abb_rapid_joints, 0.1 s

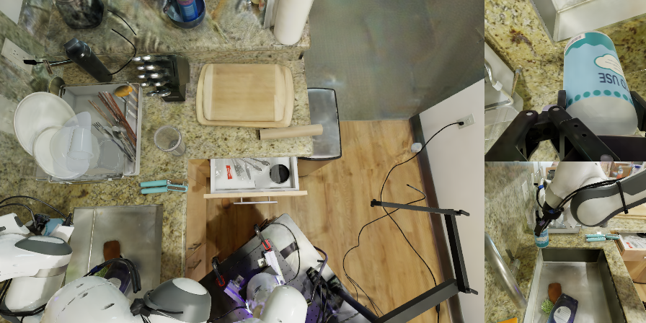R joints 27 32 8 -90 -9 150 5, 671 455 340, 40 26 -88, -55 83 -1, 64. Camera 312 -126 1123, 17 -13 -98, -60 -80 0
MoveAbsJ [27.1,31.9,8.5,-90.3,-9.2,150.4,5.1], vmax, fine, tool0;
g_MoveTo 64.2;

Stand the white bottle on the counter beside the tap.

MoveAbsJ [30.9,51.2,8.6,-63.9,-9.6,142.6,3.3], vmax, fine, tool0;
g_MoveTo 23.8;
